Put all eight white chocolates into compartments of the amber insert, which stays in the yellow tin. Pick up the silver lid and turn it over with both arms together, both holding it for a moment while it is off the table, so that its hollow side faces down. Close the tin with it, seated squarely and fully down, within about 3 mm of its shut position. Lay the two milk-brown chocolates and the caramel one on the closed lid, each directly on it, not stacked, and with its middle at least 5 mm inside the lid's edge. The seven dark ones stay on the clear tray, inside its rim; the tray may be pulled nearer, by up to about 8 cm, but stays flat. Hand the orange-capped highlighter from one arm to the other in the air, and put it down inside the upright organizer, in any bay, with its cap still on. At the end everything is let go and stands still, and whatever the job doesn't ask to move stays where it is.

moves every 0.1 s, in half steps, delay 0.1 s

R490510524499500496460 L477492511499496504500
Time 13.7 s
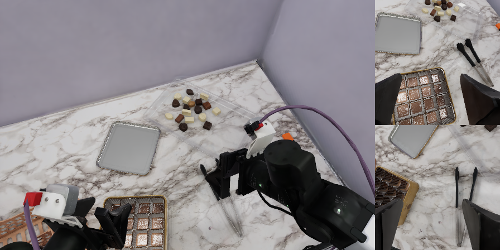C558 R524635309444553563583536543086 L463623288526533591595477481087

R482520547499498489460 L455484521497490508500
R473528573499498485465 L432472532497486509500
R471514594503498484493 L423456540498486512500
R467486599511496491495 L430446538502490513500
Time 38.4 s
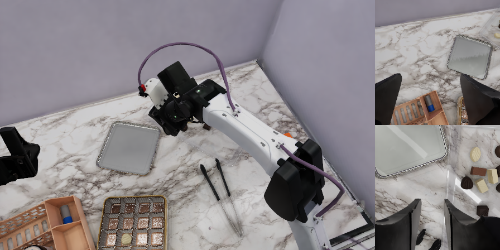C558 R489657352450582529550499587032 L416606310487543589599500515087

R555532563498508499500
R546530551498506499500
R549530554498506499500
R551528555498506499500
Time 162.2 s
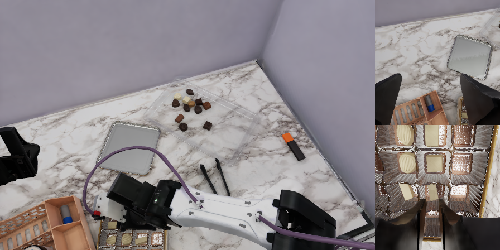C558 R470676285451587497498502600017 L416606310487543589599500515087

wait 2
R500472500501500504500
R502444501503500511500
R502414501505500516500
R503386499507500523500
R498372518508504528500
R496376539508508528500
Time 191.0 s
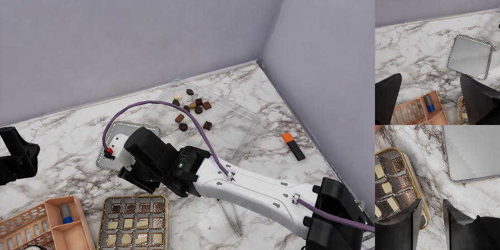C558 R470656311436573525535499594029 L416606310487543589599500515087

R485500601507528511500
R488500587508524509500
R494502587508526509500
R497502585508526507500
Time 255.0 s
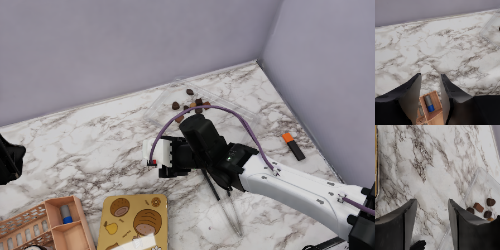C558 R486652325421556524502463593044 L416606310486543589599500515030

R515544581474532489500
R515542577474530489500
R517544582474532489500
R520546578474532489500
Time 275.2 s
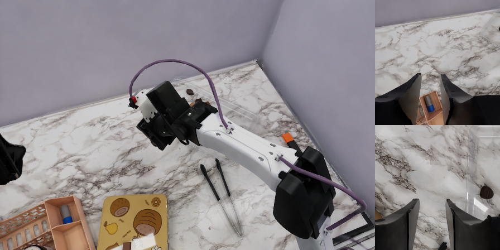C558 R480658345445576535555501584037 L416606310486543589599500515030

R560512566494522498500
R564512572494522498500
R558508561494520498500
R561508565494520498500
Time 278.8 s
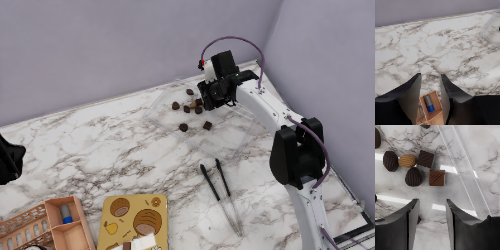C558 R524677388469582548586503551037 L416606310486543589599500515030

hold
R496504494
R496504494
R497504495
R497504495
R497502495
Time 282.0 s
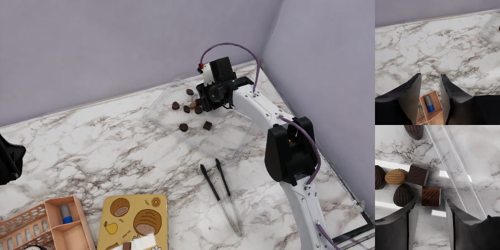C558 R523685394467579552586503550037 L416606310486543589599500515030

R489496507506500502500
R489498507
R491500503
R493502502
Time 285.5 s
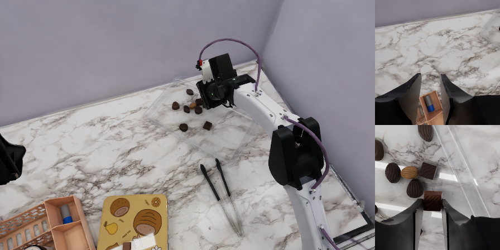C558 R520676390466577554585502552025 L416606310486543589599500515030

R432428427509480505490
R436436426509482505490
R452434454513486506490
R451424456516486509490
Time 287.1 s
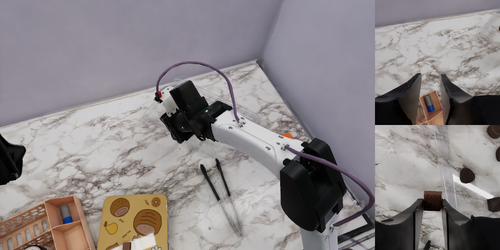C558 R492667350451578540566503575025 L416606310486543589599500515030

R458438437513482511490
R455440426511480510490
R463442439511484510490
R460442438511482512490
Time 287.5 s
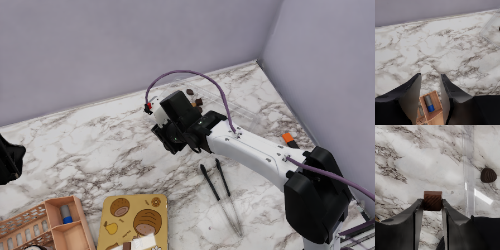C558 R487665340448577536559503580025 L416606310486543589599500515030

R465446435511482512490
R460448423511480512490
R466448438511482512490
R461446434511482512490
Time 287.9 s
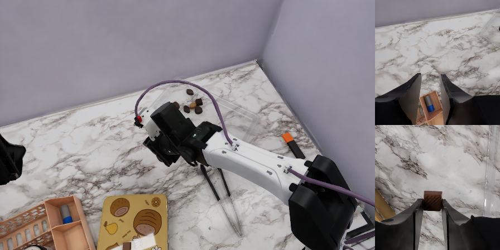C558 R482664330445577532553503585025 L416606310486543589599500515030

R463448435511482512490
R461452422509478511490
R468452437509482511490
R468452432508480513490
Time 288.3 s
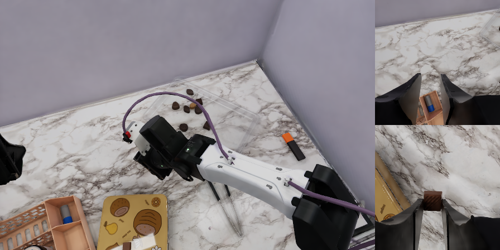C558 R477663320442577527545503589025 L416606310486543589599500515030

R470454433508480513490
R466456419508478513490
R469456435508482513490
R468456430508480513490
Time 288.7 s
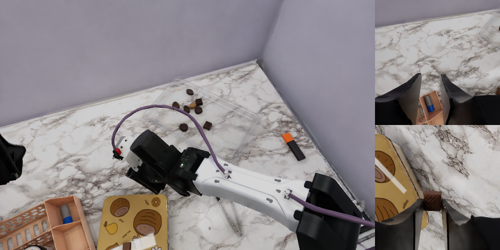C558 R473664309440577522537503593025 L416606310486543589599500515030

R473456430508480513490
R471458416508478513490
R476456433508482513490
R475456429508480515490
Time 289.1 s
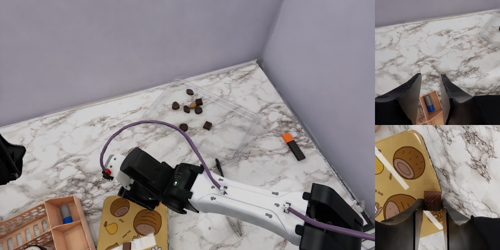C558 R469664298438577516528503596025 L416606310486543589599500515030

R479456430506480515490
R482460422506480515490
R483458437506482515490
R484470446505486510490
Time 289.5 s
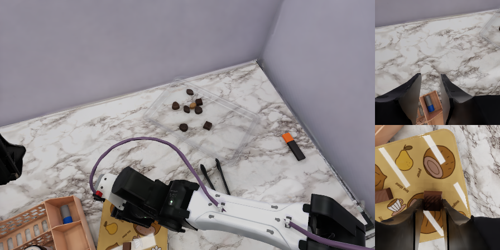C558 R467664287436576511520503598025 L416606310486543589599500515030

R489480465504488508490
R491490472504490508490
R491490476504492508490
R493498483503494505490
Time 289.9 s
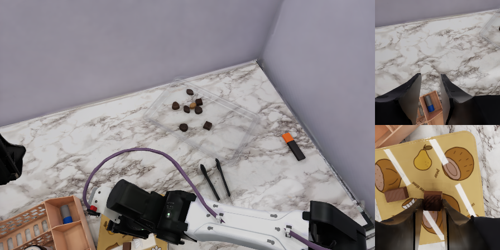C558 R465665282436576508515503599025 L416606310486543589599500515030

R495502490503494503490
R493504496
R493510496501496503490
R495516496502496501490
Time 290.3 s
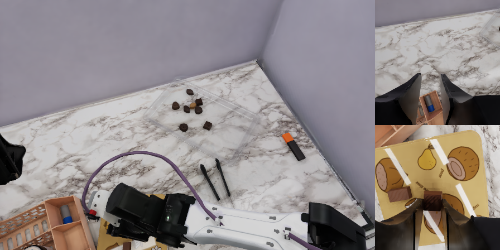C558 R465665281436576507514503599025 L416606310486543589599500515030

R496518494
R497518495501496498490
R496518494
R496514494
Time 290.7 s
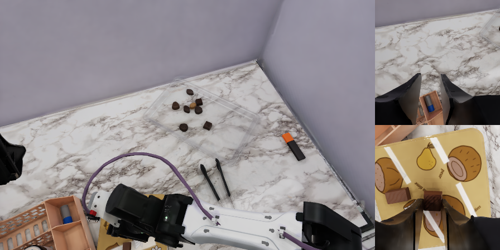C558 R465667281437577507514503599025 L416606310486543589599500515030

R496508494
R495502496
R495500496
R496500494
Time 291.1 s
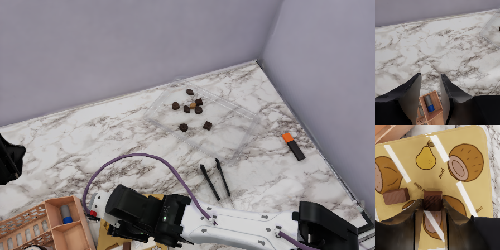C558 R465669281438578507514503599025 L416606310486543589599500515030

R495500496
R497500495
R497500495
R499498497
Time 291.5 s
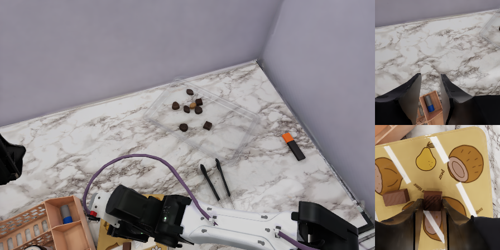C558 R465669281437577507514503599025 L416606310486543589599500515030

hold
hold
hold
hold
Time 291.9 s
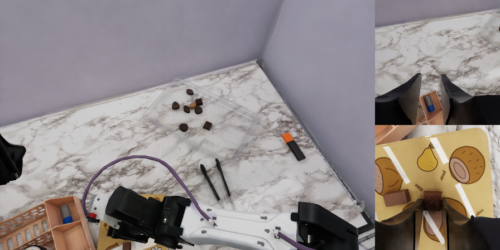C558 R465669280437577507513502599025 L416606310486543589599500515030

R500498500500500500514
R500498500500500500505
hold
R500498500500500500495
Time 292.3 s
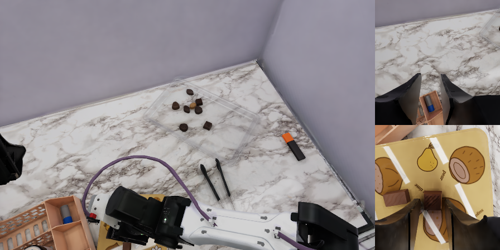C558 R465669280437577507513502599032 L416606310486543589599500515030

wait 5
R502472501501500504500
R502446501503500511500
R503422511503502516500
R501398522506506521500
R504410552505510516500
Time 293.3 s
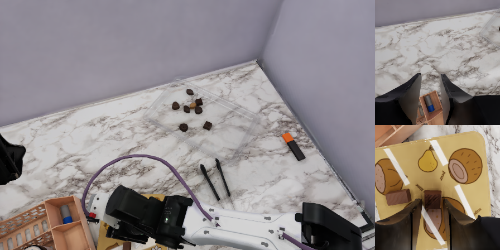C558 R464666280434575507513502599030 L416606310486543589599500515030

R502432575503514511500
R504454594500518506500
R506468603499520502500
R507484599498518499500
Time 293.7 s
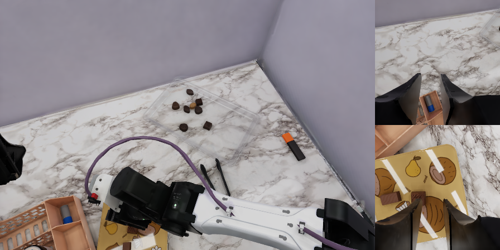C558 R465656290430571513519500598030 L416606310486543589599500515030

R508500596497518497500
R514510597494518494500
R518510599494518494500
R517504601495518496500
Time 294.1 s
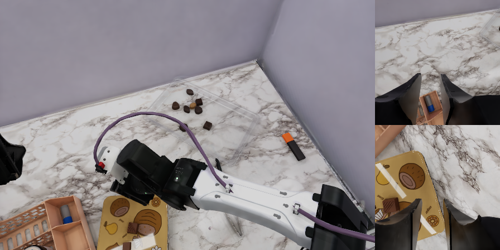C558 R466655304433571520529500596030 L416606310486543589599500515030

R522502598495516496500
R525504597495516496500
R527506596495516496500
R532508595495516496500
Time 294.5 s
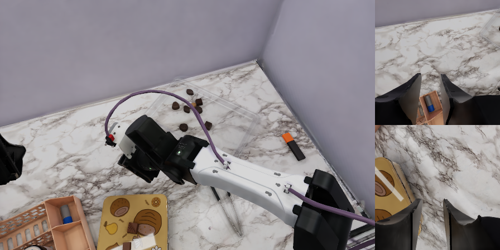C558 R469656319436572526538501592030 L416606310486543589599500515030

R535510592495516496500
R537510592495516496500
R527506566494510498500
R529508565494510498500
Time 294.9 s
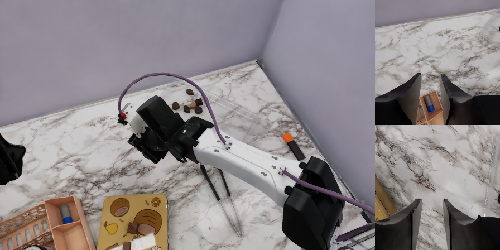C558 R474657333439573531547501588030 L416606310486543589599500515030

R533508566494512498500
R539510580496514499500
R548512590496516499500
R554514592494518498500
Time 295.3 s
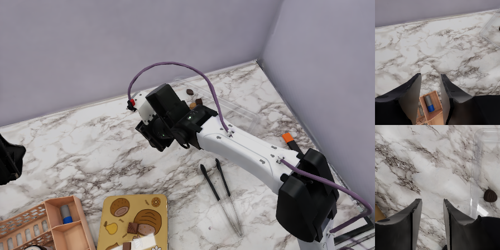C558 R478658343442573534552502585030 L416606310486543589599500515030

R555514588494516498500
R554514584494516498500
R558516580496514499500
R561516577494514498500
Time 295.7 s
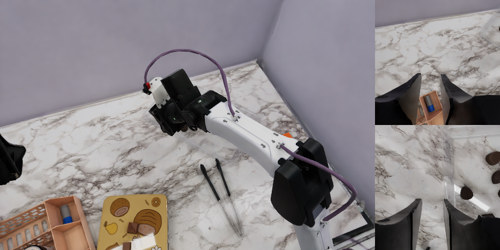C558 R487659356446574539560502580030 L416606310486543589599500515030

R563516576494516500500
R565516577496516501500
R568516575496516501500
R568518573496514501500
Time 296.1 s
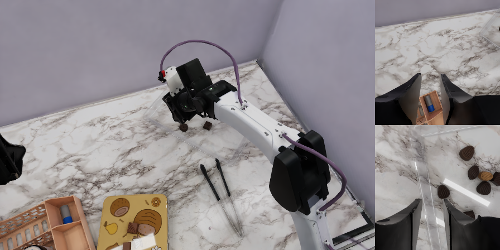C558 R496662368450575543567502574030 L416606310486543589599500515030

R568516573496514501500
R571518570494514500500
R566528562494514500500
R556536553492512499500
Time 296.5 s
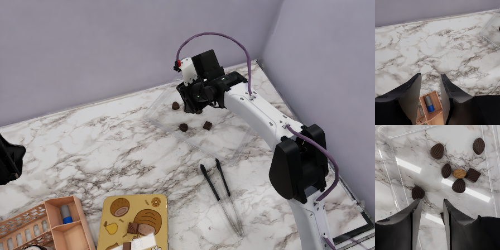C558 R506664379453575547573502568030 L416606310486543589599500515030

R546542539492508499500
R534538530492506499500
R523536520494502500500
R513530517
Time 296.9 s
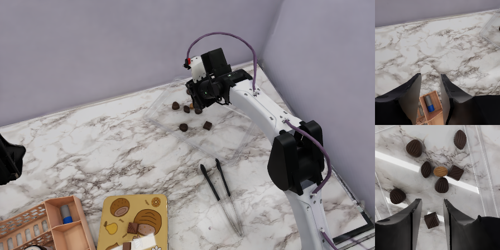C558 R512669385457577548576503564030 L416606310486543589599500515030

R508526513
R504524512497500501500
R506524515
R505524516
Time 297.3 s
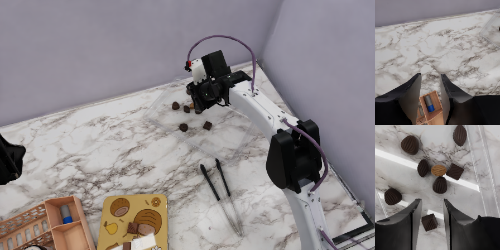C558 R513673385457578546576504564030 L416606310486543589599500515030

R504524518499502502500
R504522518
R504516518
R504508518
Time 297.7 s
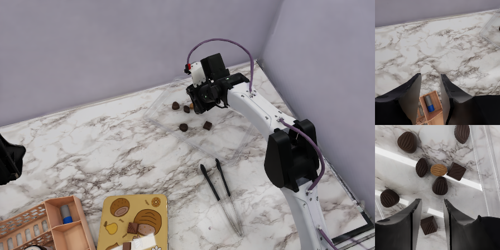C558 R513676385458579545576504564030 L416606310486543589599500515030

R505502516
R505500516
R505500516
R504500514
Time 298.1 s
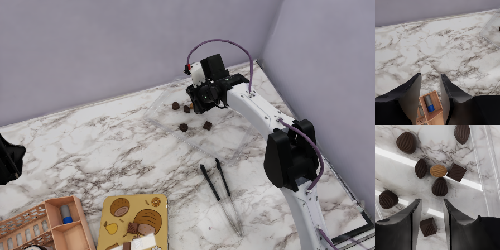C558 R513677385458579545576504564030 L416606310486543589599500515030

R504500512
R503498505
R499496502
R496496499
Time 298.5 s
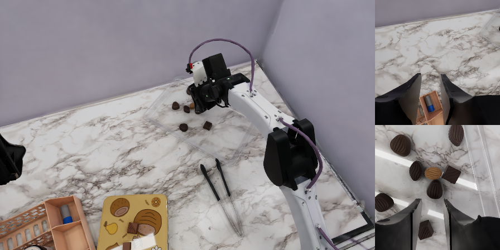C558 R514677387458578546577504564030 L416606310486543589599500515030

R496496499
R496496499
R496498499
hold
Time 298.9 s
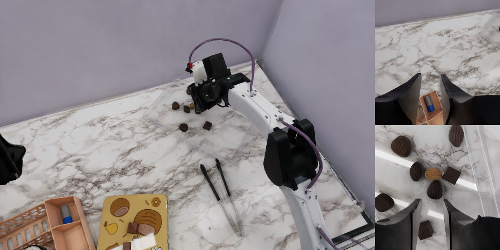C558 R514677387457578546577504564030 L416606310486543589599500515030

hold
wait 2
R493514502500500500514
R487530506500500500514
R484540511502498501511
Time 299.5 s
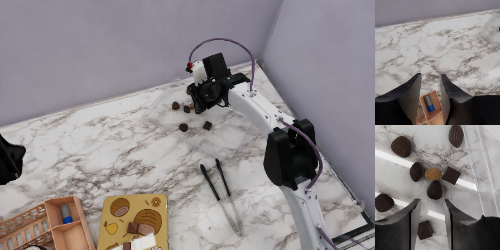C558 R514677388457578546577504564038 L416606310486543589599500515030

R485548514
R488538511
R486522510
R487504508
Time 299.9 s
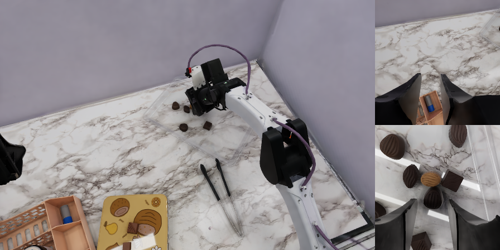C558 R513684389458578545577505564043 L416606310486543589599500515030

R489494507
R487494506505500504500
R485498506505500504500
R484498509507500504500
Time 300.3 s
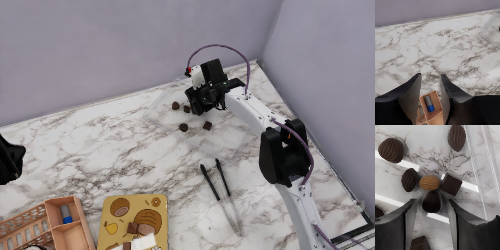C558 R512684390457577547577504564043 L416606310486543589599500515030

R483502507507500504500
R483504507505500504500
R482508504505500504500
R482512503
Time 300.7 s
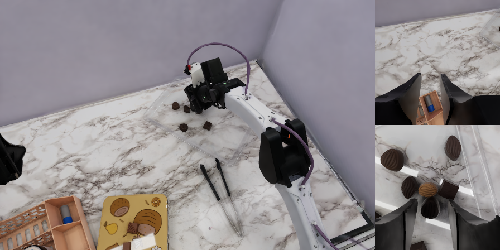C558 R511683393456574550577503564043 L416606310486543589599500515030

R480514502503500503500
R482516503503500503500
R482512504505500504500
R482512504505500504500
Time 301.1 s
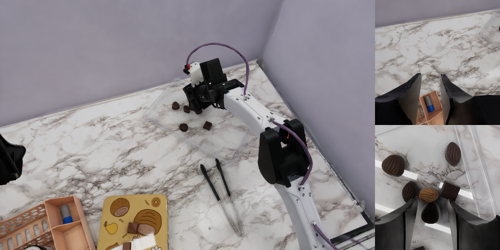C558 R510682394454572552577502564043 L416606310486543589599500515030

R482516504
R485520499
R487522494
R490520492
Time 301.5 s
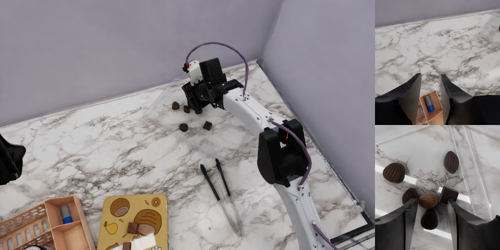C558 R509682396453570555577501564043 L416606310486543589599500515030

R491520491
R491520491
R491520491
R492520491
R495520490
